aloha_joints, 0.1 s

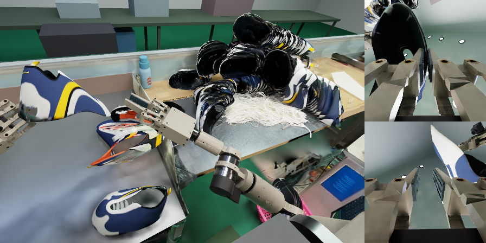R joints 130 -94 47 97 4 -12 17, 555 -92 333, 66 69 30, -74 67 6, 21. L joints -124 -84 120 -93 76 -29 102, 593 110 360, 45 -85 26, 76 52 40, 5. Base. Head -26 45. Camera 164 -25 631, 63 -37 -69, -43 -90 9
[-2.158, -1.473, 2.097, -1.622, 1.335, -0.502, 1.785, 0.06, 2.272, -1.633, 0.827, 1.685, 0.078, -0.212, 0.300, 0.28, 0.000, 0.000, 0.000, -0.450, 0.780]

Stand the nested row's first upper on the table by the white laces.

[-2.224, -1.444, 2.124, -1.627, 1.415, -0.544, 1.888, 0.00, 2.272, -1.633, 0.827, 1.685, 0.078, -0.212, 0.300, 0.28, 0.000, 0.000, 0.000, -0.448, 0.778]
